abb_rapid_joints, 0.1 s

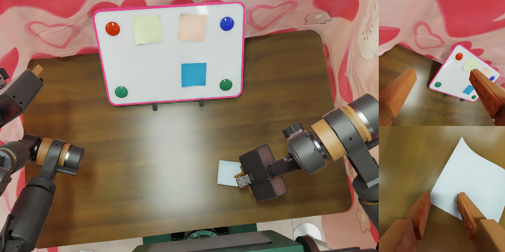R joints 22 119 82 109 -84 -48 5, 207 -133 19, -13 48 -87, 97 26 0, 26. L joints -143 -99 111 -139 -6 143 -58, 480 346 372, 73 -19 -65, 21 -84 49, 53. Camera 199 24 1132, 17 -2 -98, -11 -99 0
T_ROB_R: MoveAbsJ [21.5,118.9,81.7,109.2,-84.1,-47.7,4.6], vmax, fine, tool0;
T_ROB_R: g_MoveTo 25.9;
T_ROB_L: MoveAbsJ [-143.4,-98.9,111.2,-139.4,-6.5,142.9,-57.6], vmax, fine, tool0;
T_ROB_L: g_MoveTo 52.7;

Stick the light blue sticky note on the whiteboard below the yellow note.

T_ROB_R: MoveAbsJ [20.8,119.0,81.4,109.6,-82.7,-47.9,3.0], vmax, fine, tool0;
T_ROB_R: g_MoveTo 26.0;
T_ROB_L: g_MoveTo 52.0;
